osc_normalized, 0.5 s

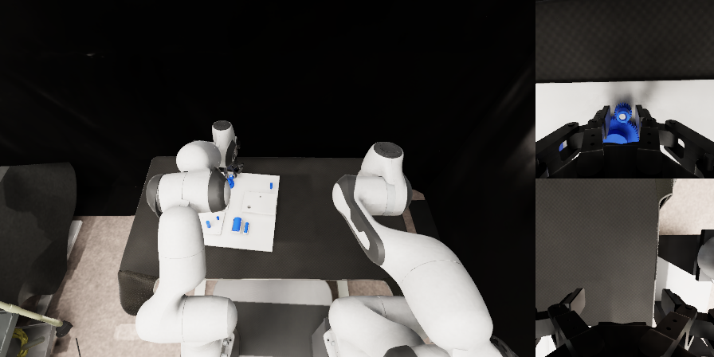R 320 -251 308, -3 1 -100, -100 1 3, 85. L 685 215 37, 1 -1 -100, -10 -99 1, 30. Camera -154 41 1202, 57 0 -82, 0 -100 0

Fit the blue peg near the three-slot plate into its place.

[0.000, 0.000, 0.000, 0.000, 0.000, 0.000, -1.00, -0.239, 0.007, 0.201, 0.000, 0.000, 0.000, 0.30]
